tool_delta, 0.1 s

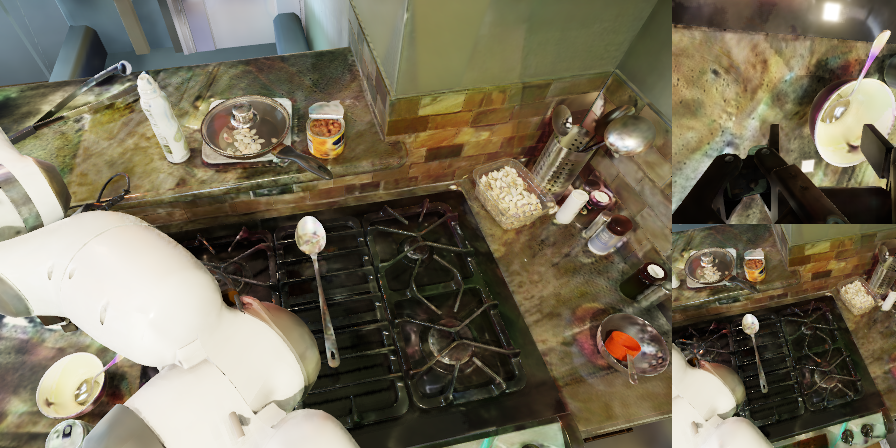R -465 675 289, 6 94 -34, 26 -34 -90, 62. Camera 814, 0 81 59, 100 0 0

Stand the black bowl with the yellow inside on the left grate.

R489509519502506494501
